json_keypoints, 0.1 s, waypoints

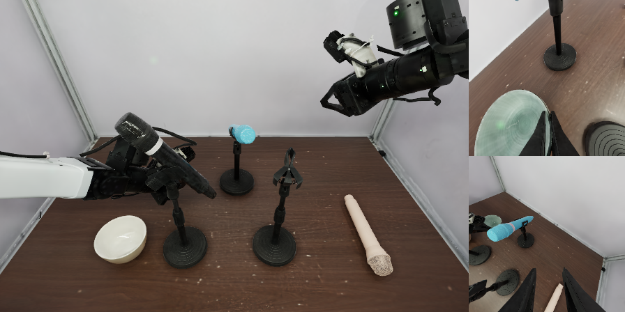R 376 -197 356, 70 38 -60, 58 -80 18, 39. L 383 151 101, 57 -48 -67, -76 -62 -20, 9. Camera -86 8 581, 77 -1 -63, -1 -100 0
{"right": {"points": [291.1, -242.6, 427.6, 358.5, -173.4, 350.5, 392.8, -220.6, 361.0]}, "left": {"points": [314.3, 208.4, 181.2, 372.0, 142.0, 98.3, 393.8, 160.0, 104.1]}}

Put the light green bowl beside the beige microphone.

{"right": {"points": [290.7, -242.6, 427.3, 357.6, -172.7, 350.2, 392.7, -220.6, 360.9]}, "left": {"points": [315.0, 208.0, 178.5, 376.4, 144.3, 96.9, 391.4, 156.8, 100.9]}}
